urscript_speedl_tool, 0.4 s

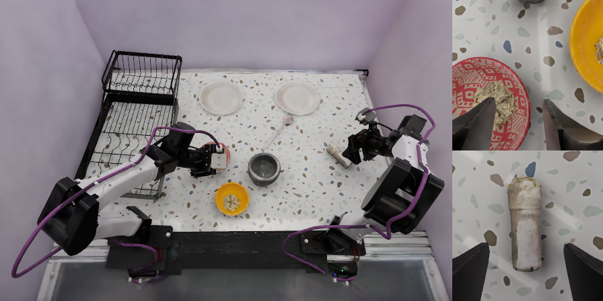R 433 842 480, -42 68 61, 82 0 57, 63. L -29 837 408, 79 60 14, -2 26 -96, 40. Camera 942, 1 87 49, 100 -1 0

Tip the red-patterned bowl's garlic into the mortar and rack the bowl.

speedl(in_tool([0.000, 0.000, 0.000, 0.00, 0.00, 0.00]), a=5) # right
rq_move(73) # right
speedl(in_tool([-0.045, 0.010, 0.032, 0.01, 0.00, 0.00]), a=5) # left
rq_move(141) # left
